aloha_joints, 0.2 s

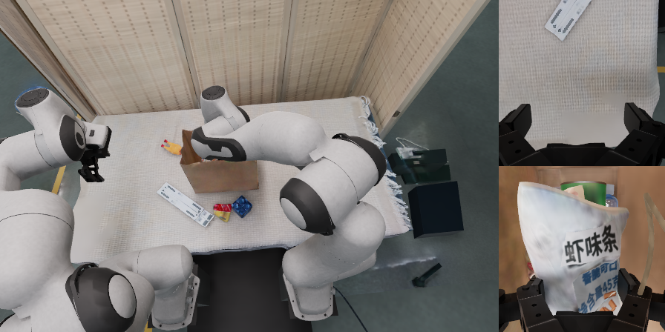R joints 11 4 23 -128 0 131 78, 434 47 202, -3 1 -100, -100 -1 3, 61. L joints 8 -35 17 -144 10 109 65, 327 420 341, 0 0 -100, -100 2 0, 85. Camera -122 -35 1132, 47 -2 -88, -6 -100 -1
[0.136, -0.619, 0.297, -2.510, 0.175, 1.899, 1.129, 1.00, 0.186, 0.066, 0.406, -2.240, 0.005, 2.280, 1.366, 0.72]

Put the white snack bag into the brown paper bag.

[0.136, -0.619, 0.297, -2.510, 0.175, 1.899, 1.129, 1.00, 0.192, 0.080, 0.408, -2.244, -0.044, 2.310, 1.406, 0.72]
